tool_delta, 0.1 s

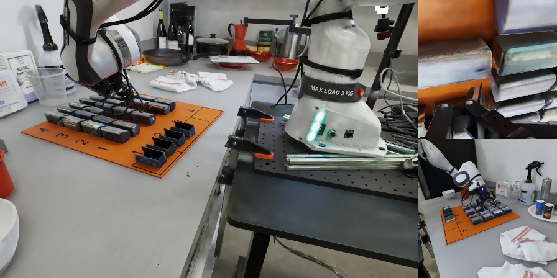R -301 316 788, -8 89 44, -89 -26 37, 87. Camera 350, 3 50 87, 100 -5 0

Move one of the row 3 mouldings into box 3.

R500500500500500500499
